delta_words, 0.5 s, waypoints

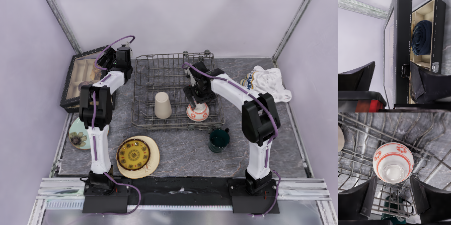R 115 863 540, -14 95 30, 91 0 41, 72. L -358 804 746, -64 35 68, 50 86 3, 77. Camera 950, -3 87 50, 100 4 0

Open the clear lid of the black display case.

R left 14 up 97 near 64 tipaway 11 ccw 22 tipright 2 open 1 L left 78 up 113 near 8 tipaway 4 ccw 13 tipleft 23 close 12
